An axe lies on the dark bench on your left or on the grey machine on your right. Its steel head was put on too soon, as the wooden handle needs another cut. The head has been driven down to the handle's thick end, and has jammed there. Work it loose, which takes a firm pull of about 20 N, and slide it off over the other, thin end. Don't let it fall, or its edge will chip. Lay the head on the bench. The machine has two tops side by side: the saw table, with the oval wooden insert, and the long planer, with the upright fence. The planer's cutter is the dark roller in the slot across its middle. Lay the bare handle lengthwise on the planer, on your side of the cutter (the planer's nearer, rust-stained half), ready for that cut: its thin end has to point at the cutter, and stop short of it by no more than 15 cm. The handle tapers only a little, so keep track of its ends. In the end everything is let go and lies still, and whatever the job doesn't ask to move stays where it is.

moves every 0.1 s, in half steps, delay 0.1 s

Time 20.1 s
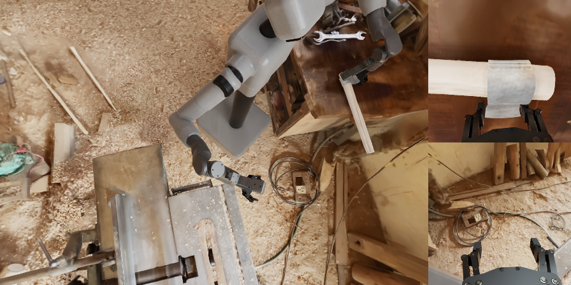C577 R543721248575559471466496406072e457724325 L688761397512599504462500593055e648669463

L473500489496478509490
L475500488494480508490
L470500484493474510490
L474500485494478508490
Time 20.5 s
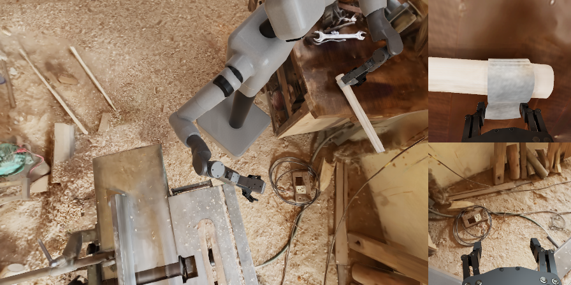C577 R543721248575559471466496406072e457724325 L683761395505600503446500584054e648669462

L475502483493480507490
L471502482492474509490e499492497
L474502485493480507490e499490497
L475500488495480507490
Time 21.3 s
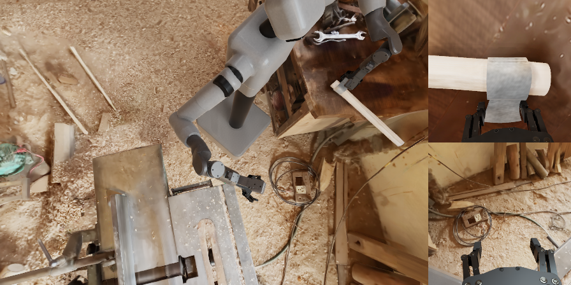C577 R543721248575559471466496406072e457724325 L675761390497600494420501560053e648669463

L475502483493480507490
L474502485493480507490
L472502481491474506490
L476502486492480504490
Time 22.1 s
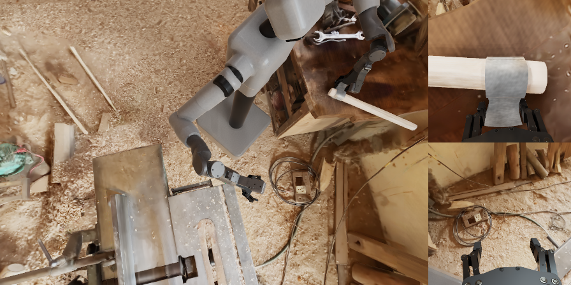C577 R543721248575559471466496406072e457724325 L668761384495598480404501529052e646673468

L475502483493476503490
L477502484495480504490
L479502485498482503490
L477502487499480502490e503490492
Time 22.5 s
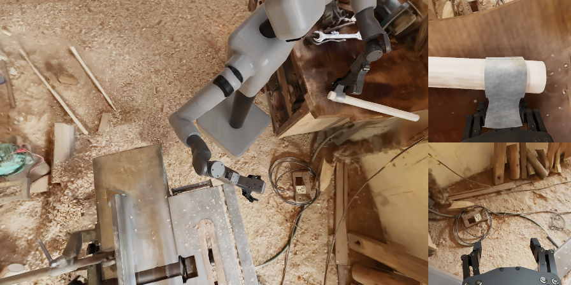C577 R543721248575559471466496406072e457724325 L665761381498597476401501512052e646675469

L477502487500482500490e504486491
L483502493500488500490
L484502492500488500490
L483502489501486503490
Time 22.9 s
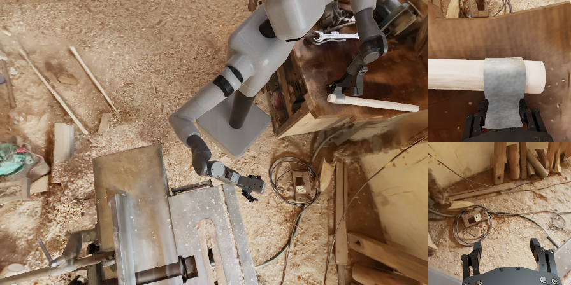C577 R543721248575559471466496406072e457724325 L662761379502597476400501499051e646673468

L483502489501488503490e506486487
L483502489499488502490e503482488
L486500493500490500490
L486500493500490500490
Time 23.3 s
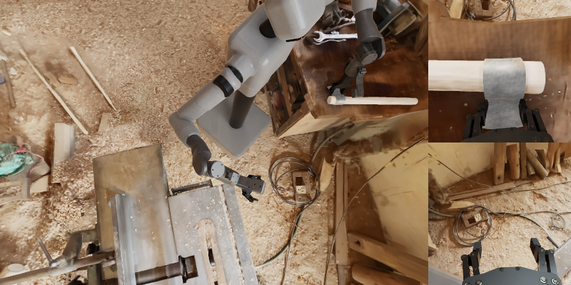C577 R543721248575559471466496406072e457724325 L661762377504597476401501489051e647672466

L486502493500490500490
L486502493499492502490
L487500491499492502490e503484488
L487500491501490503490e505482486
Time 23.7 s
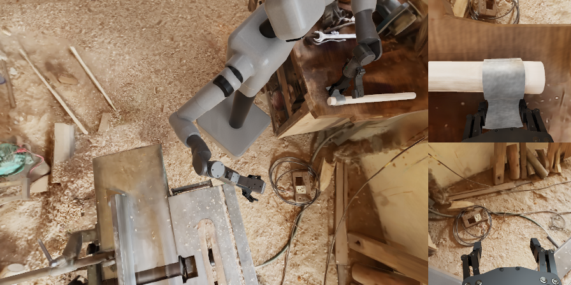C577 R543721248575559471466496406072e457724325 L660762376506597476402501481051e648672465

L487502494502490501490
L489502495500494500490
L489502495500492500490
L487502494499486502490
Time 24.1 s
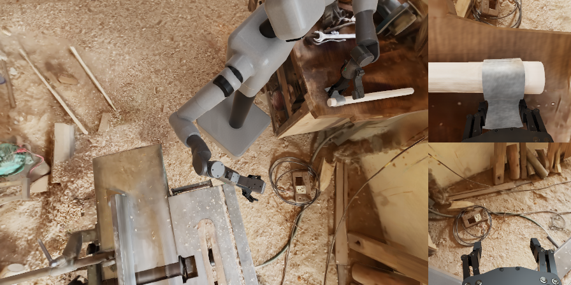C577 R543721248575559471466496406072e457724325 L659762375507597477403501474050e648670463

L488502492499484502490
L487502494500486500490
L489502495502490501490
L489502498
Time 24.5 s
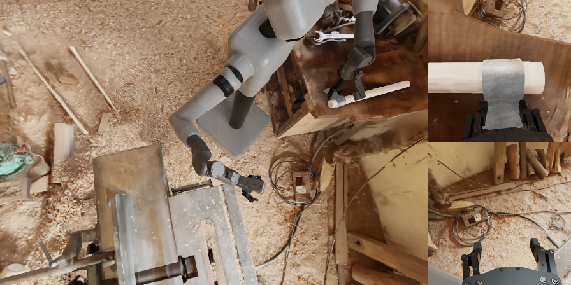C577 R543721248575559471466496406072e457724325 L658762374510597478407501464050e649669462

L491502499
L493500500
L493500500
L493502500
L493502500
L493500500
L493500500
L496500499
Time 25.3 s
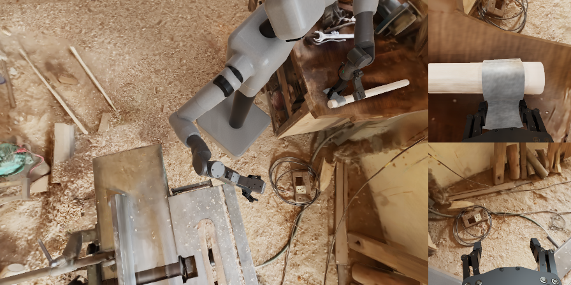C577 R543721248575559471466496406072e457724325 L657762374510597478407501464050e649669461

L496500499
L496500499
R503502499e500500500 L496500499
R513506502501498498500e504504498
R525510505e509508497
R539514507502496494500e513512495
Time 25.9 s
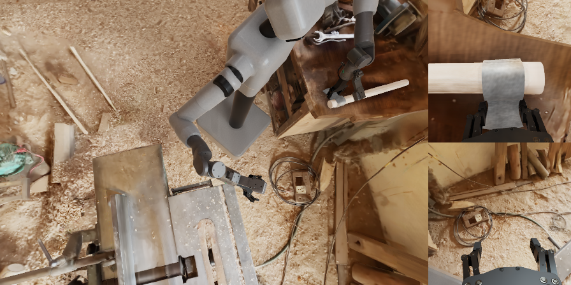C577 R545723248576559471467497406072e458725325 L657762374510597478407501464050e649669461

R554518513503494492500e519514494
R566524516503492492500e524518490
R579524522504490491500e528520488
R590524528505488489500e532520485
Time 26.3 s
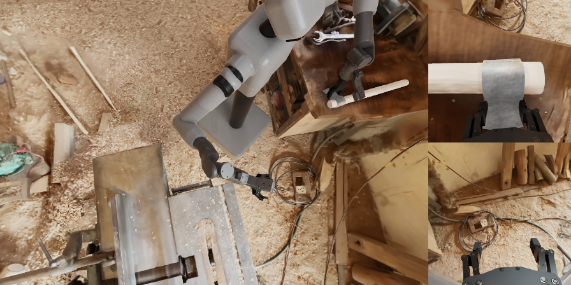C577 R558727251580555476472500404072e463728323 L657762374510597478407501464050e649669461

R600524534505488489500e536520483
R610522544505488489500e538522483
R617518556506486487500e544522482
R624514567506484487500e548522479
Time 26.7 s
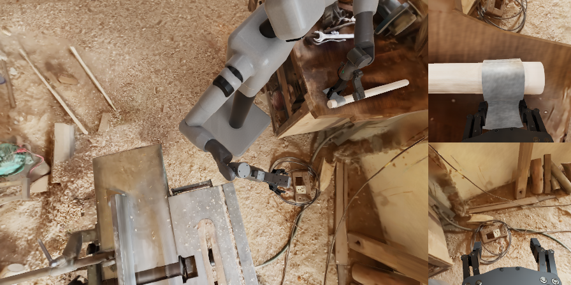C577 R579732260586549485480506402072e470732319 L657762374509597478407501464050e649669461

R625512576505484489500e549520478
R627508587505482489500e553516476
R624506599505482489500e556514475
R620504608504482491500e556512475
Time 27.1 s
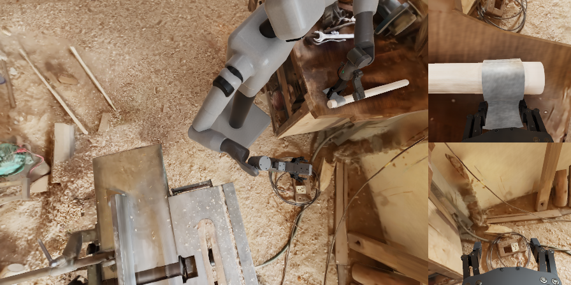C577 R605734276590543496491510401072e480735315 L657762374509597478407501464050e649669461

R613502618503480495500e560508473
R606500625502480497500e562504472
R595502628501480496500e560502473
R582506631499480497500e559498475
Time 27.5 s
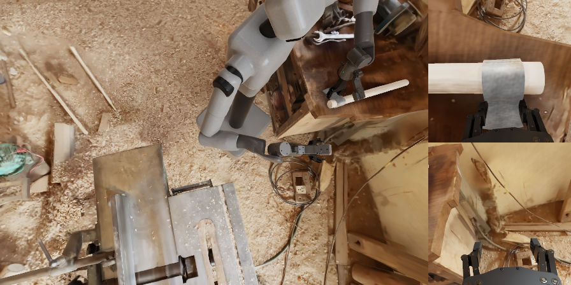C577 R626735300591539509504512401072e492736310 L657762374509597478407501464050e649669461

R568510631499482502500e559494475
R556512630498482503500e557492476
R545516625495484504500e555490477
R532522616494484505500e551488479
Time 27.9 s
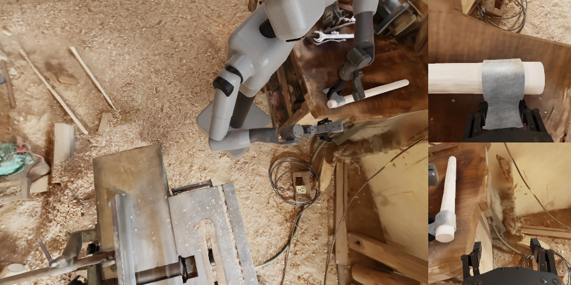C577 R638738326589542518515511402072e502735305 L657762374509597478407501464050e649669461

R522528607491484506500e548486479
R513530594491488506500e542484480
R504532583490490508500e538484483
R499532572490490508500e535484485
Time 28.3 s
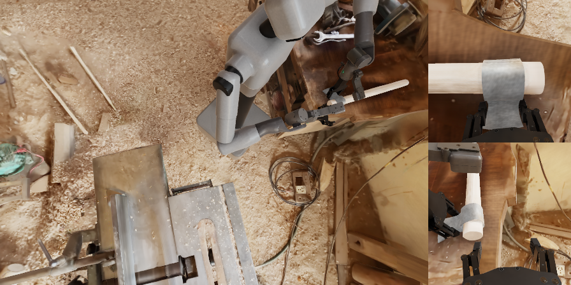C577 R640744345585547522522506403072e511732302 L657762374509597478407501464050e649669461

R494528562491490506500e531486487
R494526547492492504500e524488490
R495522535492494504500e520490492
R495518525495496504500e516492494
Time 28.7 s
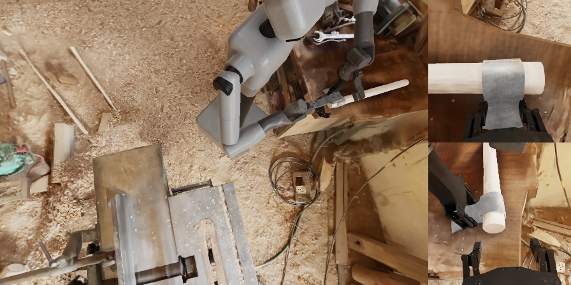C577 R639750355582552524528501404072e516730299 L657762374509597478407501464050e649669461

R497510515e509494497
R499504504e504498498
hold
hold
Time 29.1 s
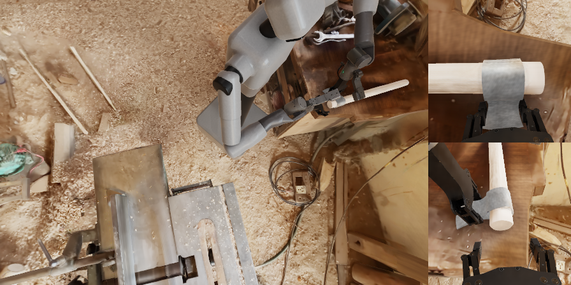C577 R639751356581553524529501404072e517729299 L657762374509597478407501464050e649669461

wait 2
R509508504499500502480 L500500500500502500490
R516514508499500502480 L502500501500504500490
R518516512498500499487 L503500499500506500490
R518514510 L504498501
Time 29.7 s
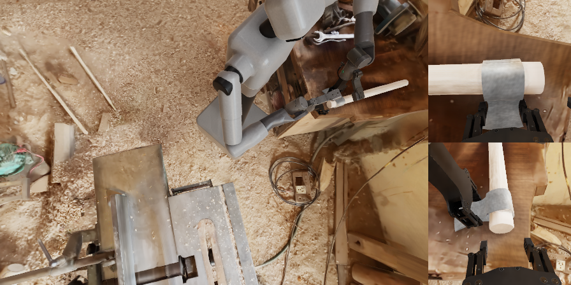C577 R641753358581553524528500404053e520730300 L656762374508597478406500467050e649669461

R515514510 L507498500498502499490
R516510508 L509498501498504499490
R515510510 L509498501
R514508507 L507496500
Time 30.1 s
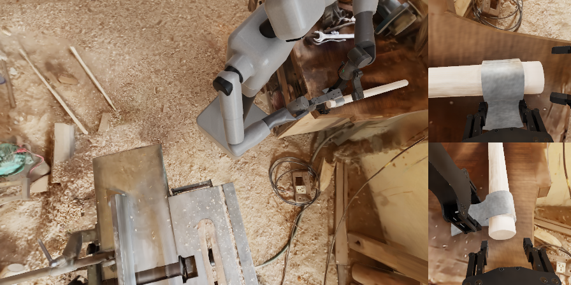C577 R644756359581553523528500404053e522731301 L656762374507597477405500469050e649669462

R512508508 L507496500499502497490
R510506507 L510496500
R507504507 L508496498
R508502506 L507496497
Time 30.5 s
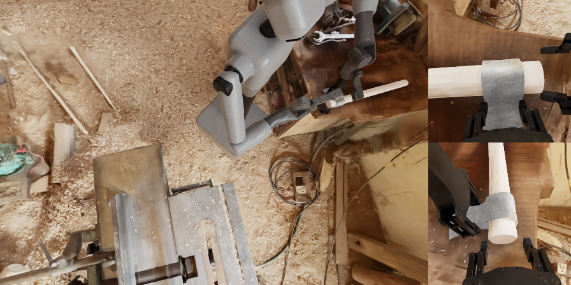C577 R646758360581553524528500404053e524731303 L657762374507597477405500470050e649669462

R509502504 L506498499
R509500504 L504498498
R509500504
R508500506
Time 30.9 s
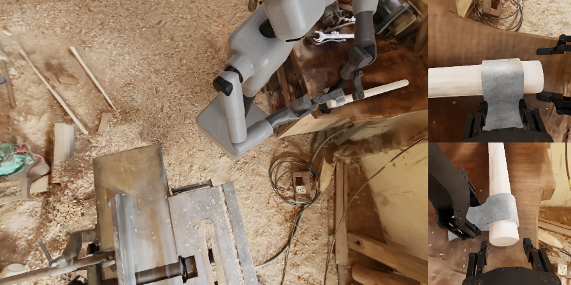C577 R648758360581553524528500404053e526731303 L657761374508597477405501470050e648669462

R507502505
R507500505
R509500504
R508500506
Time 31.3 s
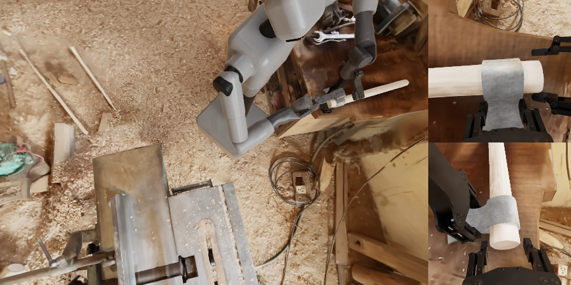C577 R650758361581553524528500404053e527731304 L657761374508597477405501470050e648669462

R508502506
R508502506
R509500504
R505500503
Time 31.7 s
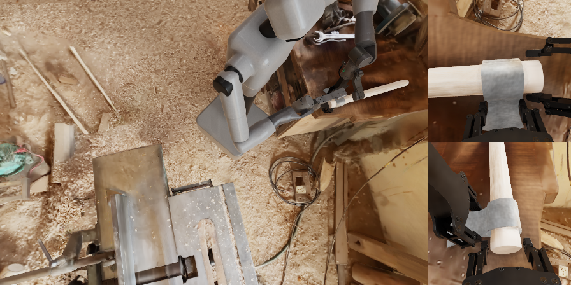C577 R651759362581553524528500404053e528731304 L657761374508597477405501470050e649669462

R503498502
hold
hold
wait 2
R500500500500498500460
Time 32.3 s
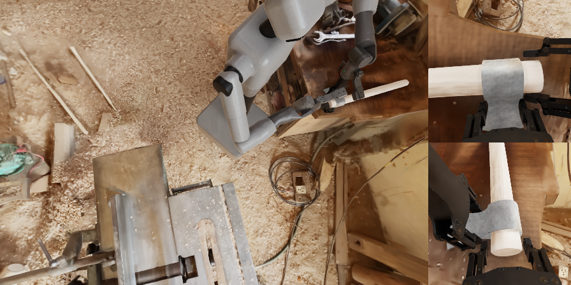C577 R651759362581553524528500404053e529731305 L657761374508597477405501470050e649669462

R500500500500498500460
R500500500500500500460
R499500502500500500460
R500500500500500500460
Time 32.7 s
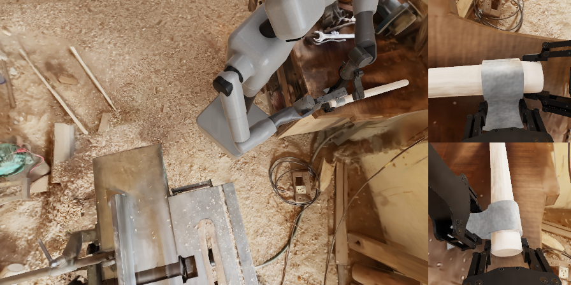C577 R652759362581553524529500404042e529731304 L657761374508597477405501470050e649669462

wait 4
R496500499 L503500502
R492500497 L508498503
R494500498 L508498503
R494502498 L514498505
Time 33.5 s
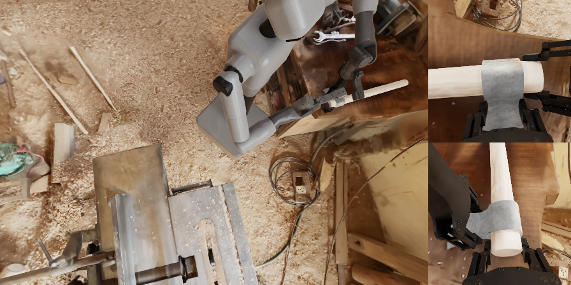C577 R651758362581553524529500404042e528731304 L657761374507597477404499471050e648669462

R492502497 L518498505
R492502497 L518498505
R492502497 L523498506
R491502496 L524498507
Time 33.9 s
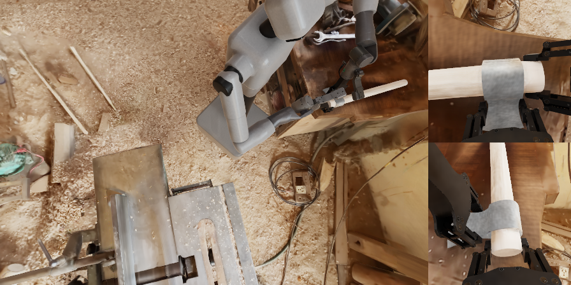C577 R650758362581553524529500404042e527731304 L656761374505597476404498471050e648669462

R491502496 L527500506
R493500495 L512500503
R493500495 L509500504
R493500495 L508500506
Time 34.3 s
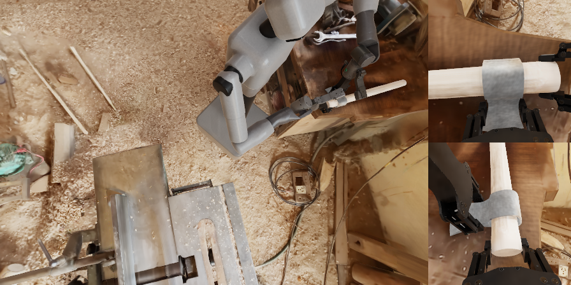C577 R648759361581553524529500404042e526731303 L660761374508597477405500470050e648670463

R495500497 L508500506
R495500497 L511500505
R495500497 L511500505
R495500497 L511502505
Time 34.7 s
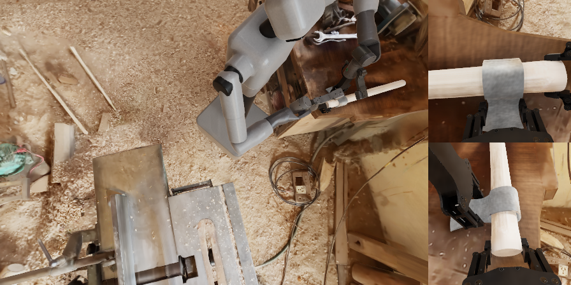C577 R647759361581553524529500404042e525731303 L661761375508597477405500470050e648670463

R497500498 L507502505
L504502505
L502502504
L502502504
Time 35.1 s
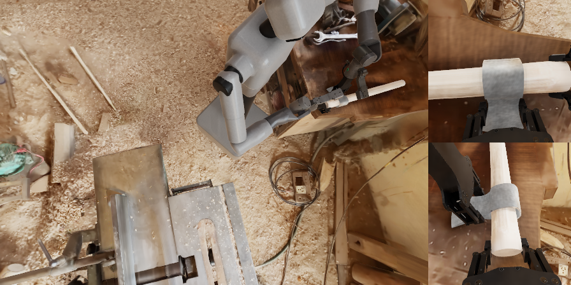C577 R647759361581553524529500404042e524731303 L662761375508597477405501470050e648670463

L502502504
L502502504
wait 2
R491498496 L508500506
R481498492 L517500507
R486498495 L514500505
R487500498 L512500503
R485500497 L515500503
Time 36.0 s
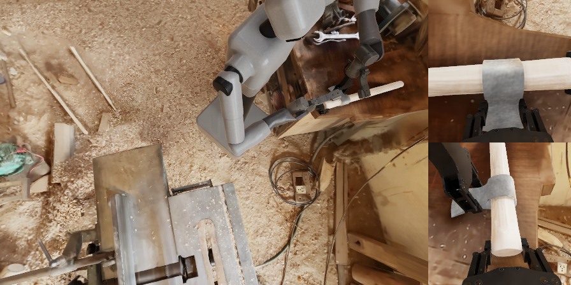C577 R644759360581553524529500404042e522731301 L664761376508597477405501470050e648670464

R483500496 L517500504
R485500497 L515500503
R486498495 L514500505
R489498498 L512500503
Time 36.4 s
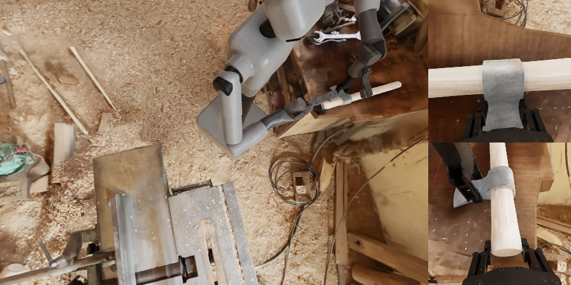C577 R641759359581553524529500404042e519730301 L667761377508597477405500470049e648670464

R491500499 L511498502e501488496
R491500499 L509498501e499486494
R491500499 L511498502
R492500497 L511500502
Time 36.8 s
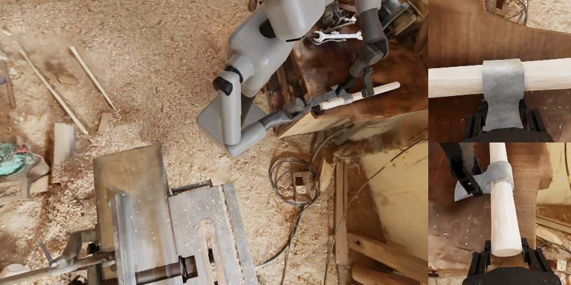C577 R639759358581553524529500404042e517730300 L669761378507597477405500470049e648669464

R492500497 L511500502
R492500497 L511498502
R492500497 L511498502
R492500497 L511500502
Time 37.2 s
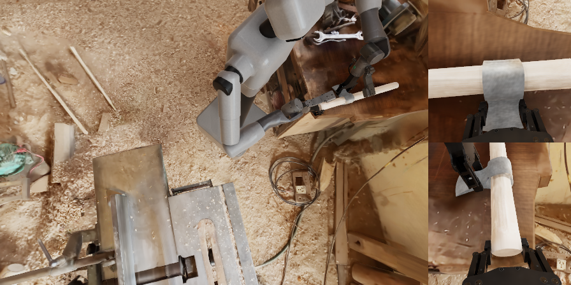C577 R637759358581553524529500404042e515730299 L670761378507597477405500470049e648669464

R492500497 L511500502
R492500497 L511500502
R491500499 L511500502
R491500499 L509500504e501488496
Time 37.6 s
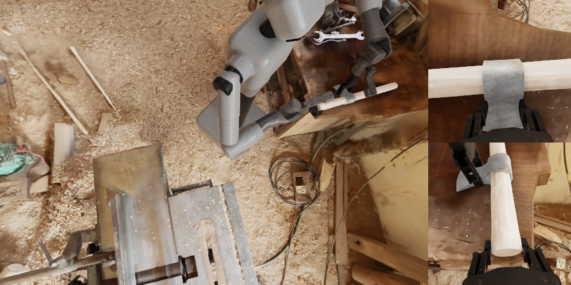C577 R636759357581553524529500404042e514730299 L672761378508597477405500470049e648668464

R492500497 L509500504e501488496
R496500499 L509498504
L506500502
hold
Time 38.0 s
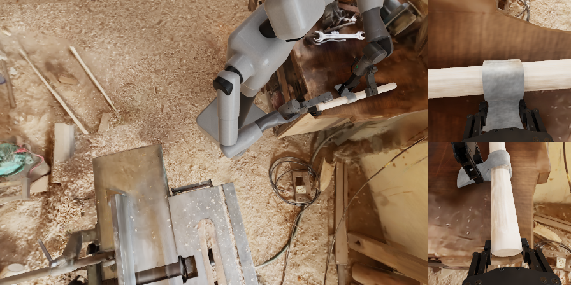C577 R635759357581553524529500404042e513729298 L673761379507597477405500470049e647667463

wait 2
R500500500500500500517
R500500500500500500517
R500500500500500500515
hold
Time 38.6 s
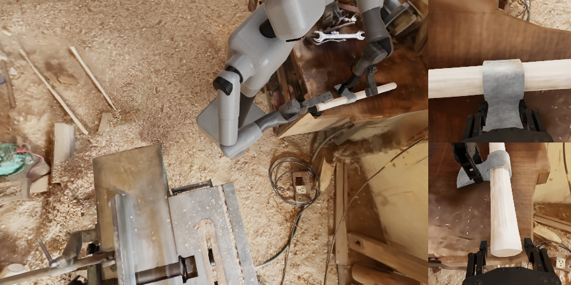C577 R635758357581553524529500404057e513729298 L673761379508597477405500470049e647667463

hold
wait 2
R509496504497498512500
R520492506494498523500
R525480505495500514500
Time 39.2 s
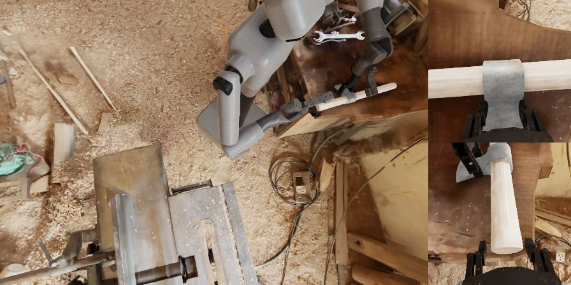C577 R636759357575561524530500404058e517730299 L673761379508597477405500470049e648667463

R525484505497500505500
R526494508498498506500
R531494511498500506500e548484501
R532494510498500506500e549480499
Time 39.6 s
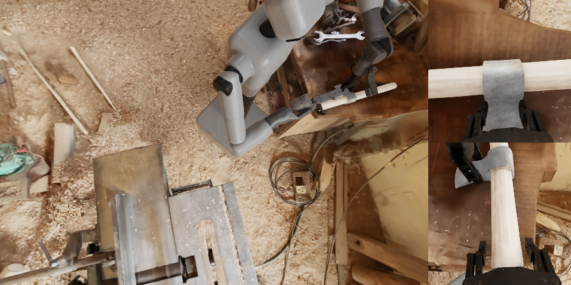C577 R641757359572565522529500404058e526729301 L673761379508597477405500470049e648667463

R532494510497498505500
R521496505
R519496508
R525500510e531478494
